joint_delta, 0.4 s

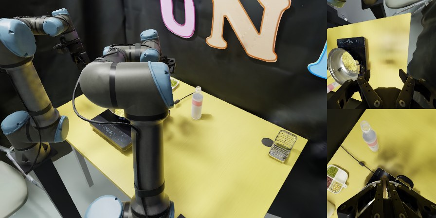R joints -48 -112 -85 -73 80 97, 589 -13 196, 11 -15 -98, -82 -57 0, 11. L joints -49 -88 -108 -84 77 222, 437 437 225, 1 -26 -96, 0 96 -26, 87. Camera -120 -666 912, 56 52 -65, 67 -75 -2

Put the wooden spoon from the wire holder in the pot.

R534484473516419537489 L500500500500500500499
